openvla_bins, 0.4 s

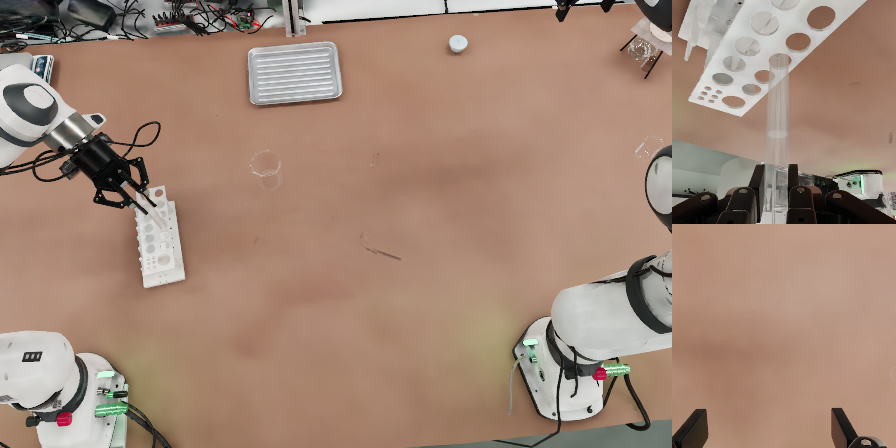R 464 -396 1000, 1 42 91, 97 -23 10, 88. L -404 -38 1130, 63 69 36, 62 -72 30, 18. Camera 1223, -1 -39 -92

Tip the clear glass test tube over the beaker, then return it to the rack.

128 128 128 128 128 128 255 128 139 154 128 128 128 0
